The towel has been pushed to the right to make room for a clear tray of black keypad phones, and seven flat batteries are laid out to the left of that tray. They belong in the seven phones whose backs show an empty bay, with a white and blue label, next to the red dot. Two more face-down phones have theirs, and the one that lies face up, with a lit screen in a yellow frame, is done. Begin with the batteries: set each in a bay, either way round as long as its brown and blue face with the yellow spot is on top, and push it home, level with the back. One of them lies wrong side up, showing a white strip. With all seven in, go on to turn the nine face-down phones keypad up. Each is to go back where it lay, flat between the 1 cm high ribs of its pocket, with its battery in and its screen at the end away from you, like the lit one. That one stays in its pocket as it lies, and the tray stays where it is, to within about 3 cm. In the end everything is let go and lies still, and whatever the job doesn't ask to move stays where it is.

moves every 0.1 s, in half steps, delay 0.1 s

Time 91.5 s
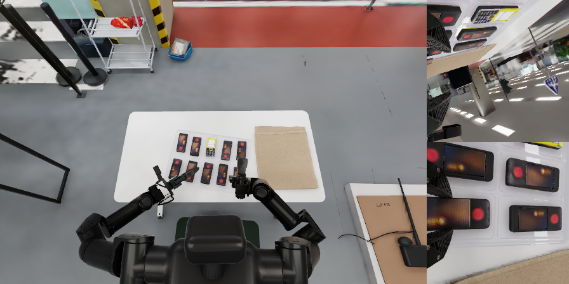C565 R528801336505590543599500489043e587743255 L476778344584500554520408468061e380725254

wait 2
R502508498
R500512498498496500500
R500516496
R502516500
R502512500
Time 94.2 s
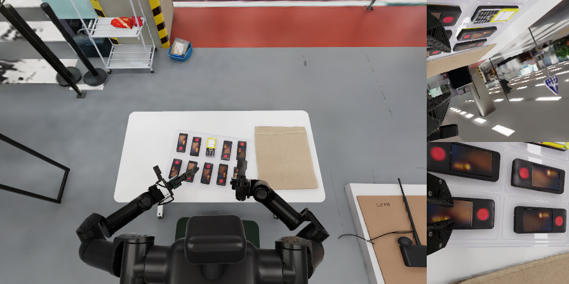C565 R528803334504590543600500491019e590741255 L476778344584500554520408468061e380725254

R500514494
R500512494
R498508496
R500506496e506494502
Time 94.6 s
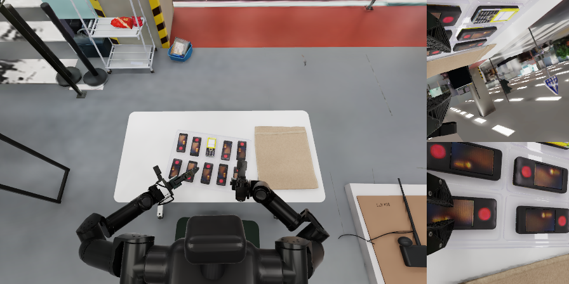C565 R528804334504590543600500491019e590741255 L476778344584500554520408468061e380725254

R500506494e508494503
R500506494
R500506494
R500506494
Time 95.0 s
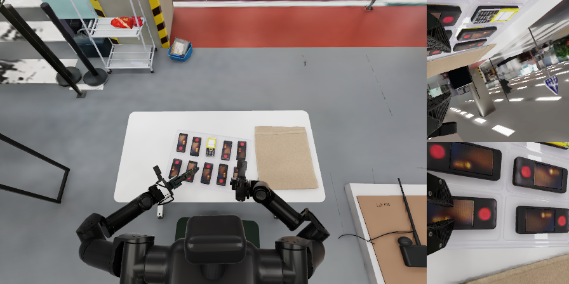C565 R528804334504590543600500491019e591740256 L476778344584500554520408468061e380725254

R500506494
R500506494
R501500492496500500500 L516490499502504502500
R501492492494502500500 L534480498502506504500
R499484484492502501540 L562458497509526521500
R496478478490504501540 L583448492515546539500
R497484480492504501536 L562442503519548539481
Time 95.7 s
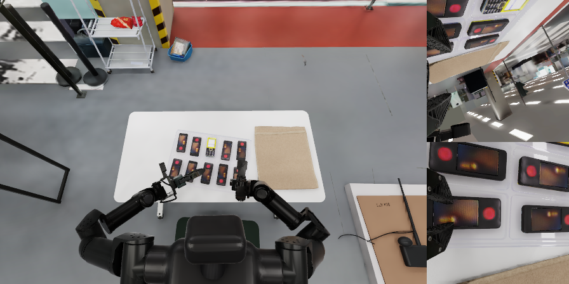C565 R528802330505593537599499489046e591740256 L488774341592513537528413460061e380723259

R495492484494502502518e511488509 L542452501517544535481
R499498490498502500508e513488509 L520474505511524521485
L507480513508506505494
hold
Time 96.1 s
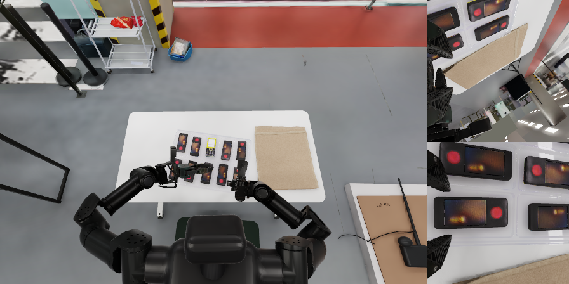C565 R528801328504594535599500488064e592739257 L494768341595526520532421448043e381718269

hold
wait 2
R500510500
R498522500
R500530496
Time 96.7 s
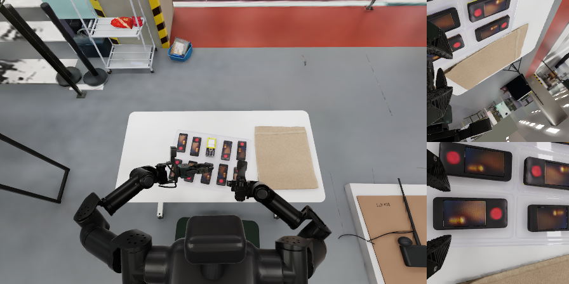C565 R528803328505593536599500488064e592739257 L494768341595526520533421447042e381718269

R498532494
R498524494e506494506
R498516496e507492511
R502506500498500500495
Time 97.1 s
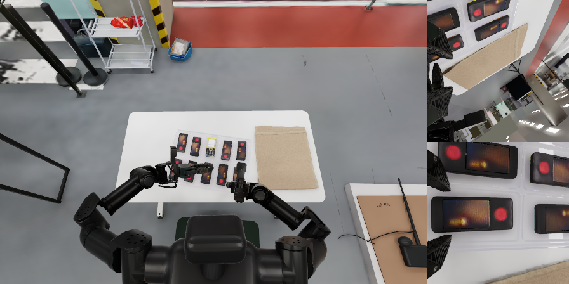C565 R527807328504594535599500488064e592739257 L494768341595526520532421447042e381718269

R502502500498500500495
R502502500500500500485
R502502498500500500487
R502502498500500500491
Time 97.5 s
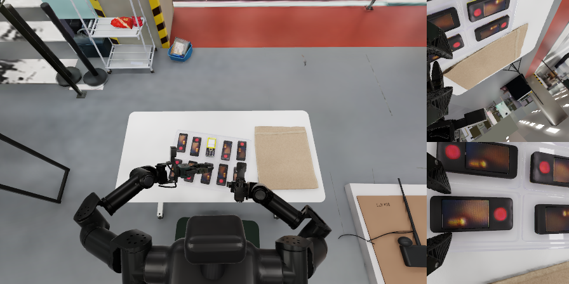C565 R527807328504594535599500488055e593738258 L494768341595526520532421447042e381718269

R500502498500500500494e506494506
R500502498500500500494e506494506
R500500498498500500494
R500500498498500500504
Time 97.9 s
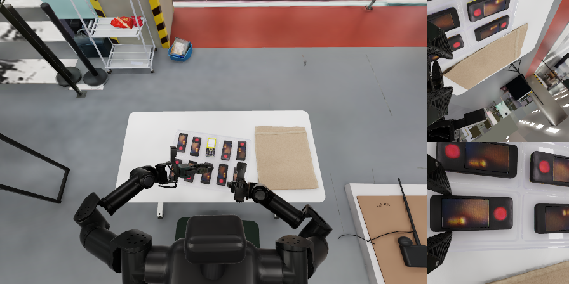C565 R527807327504594535599500488055e593738258 L494768341595526520532421447042e381718269

hold
hold
R500496500
R500492500
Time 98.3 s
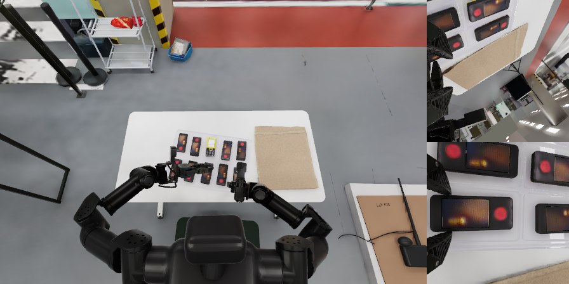C565 R527807327504594534599500488055e593737259 L494768341595526520532421447042e381718269

R500482502
R500474506
R499464512506494500500
R501460514508488499500e523472520
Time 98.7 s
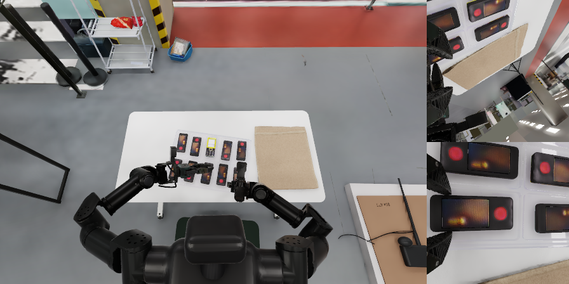C565 R527804327504594534599500489055e595735260 L494768341595526520532421447042e381718269

R501452518514472495500e534460527
R500448522521456493500
R500446528525442492500
R503442536529434490500
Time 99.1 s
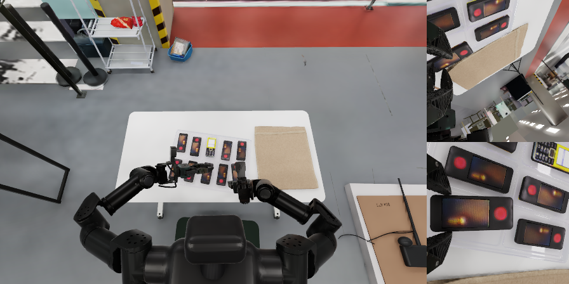C565 R527795331495589546598496520055e602727263 L494768341595526520532421447042e381718269

R505442544533426488500
R505446546535420487500
R505454540533424488500
R504472522519454491500
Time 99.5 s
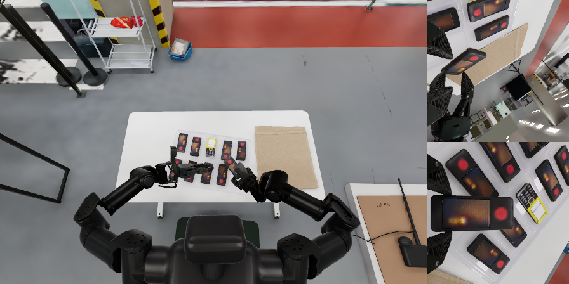C565 R528785340471577557571478566055e611715264 L494768341595526520532421447042e381718269

R501478518519456491500
R495482516516462495500
R505482516521454493500
R496478522527430492500
